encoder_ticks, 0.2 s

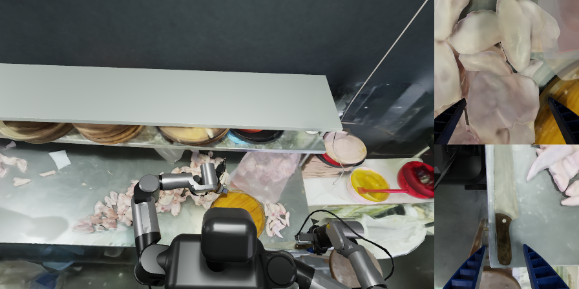R joints 69 -77 -55 -126 81 -71 1, 137 -438 76, 1 18 -98, 100 1 1, 45. L joints -88 40 -80 -95 -107 -72 -145, 420 14 44, 24 -10 -97, -40 -92 0, 102. Camera -97 18 1280, 55 -1 -84, 2 -100 2
2829,1172,1420,609,2969,1239,2058,45,1044,2498,1139,963,836,1233,396,102

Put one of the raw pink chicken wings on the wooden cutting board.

2829,1172,1420,609,2969,1239,2058,46,1045,2499,1139,962,835,1232,390,62
